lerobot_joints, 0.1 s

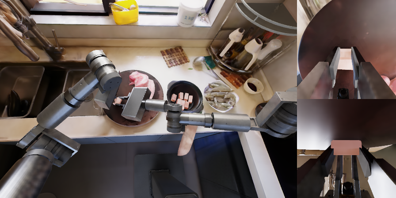R joints -25 114 -14 -50 -137 -18 35, 498 281 54, 31 79 -52, -93 36 0, 32. L joints -132 -76 140 -100 -40 115 -129, 506 306 64, 3 4 -100, 95 -30 1, 17. Camera 249 172 654, 40 -6 -92, -4 -100 5
{"right_j1.pos": -25.3, "right_j2.pos": 114.2, "right_j3.pos": -13.8, "right_j4.pos": -49.7, "right_j5.pos": -137.0, "right_j6.pos": -17.8, "right_j7.pos": 35.3, "right_grip.pos": 40, "left_j1.pos": -132.1, "left_j2.pos": -76.4, "left_j3.pos": 140.2, "left_j4.pos": -99.8, "left_j5.pos": -40.4, "left_j6.pos": 115.5, "left_j7.pos": -129.4, "left_grip.pos": 21}

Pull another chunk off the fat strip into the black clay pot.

{"right_j1.pos": -25.8, "right_j2.pos": 112.8, "right_j3.pos": -12.9, "right_j4.pos": -52.0, "right_j5.pos": -139.6, "right_j6.pos": -19.0, "right_j7.pos": 36.6, "right_grip.pos": 38, "left_j1.pos": -132.1, "left_j2.pos": -76.4, "left_j3.pos": 140.2, "left_j4.pos": -99.8, "left_j5.pos": -40.4, "left_j6.pos": 115.5, "left_j7.pos": -129.4, "left_grip.pos": 20}
